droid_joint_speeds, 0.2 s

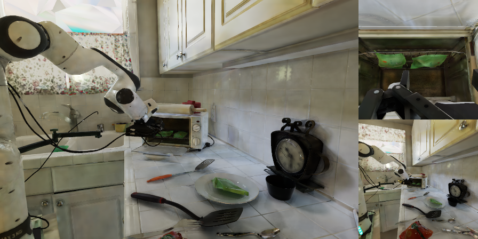R joints 8 -2 13 -130 102 164 -112, 606 221 137, 64 53 -55, -64 77 0, 84. Camera 113 -726 350, 56 81 -15, 82 -57 -2

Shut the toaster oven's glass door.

[0.01, -0.01, -0.01, -0.01, 0.00, 0.00, 0.01, 0.04]
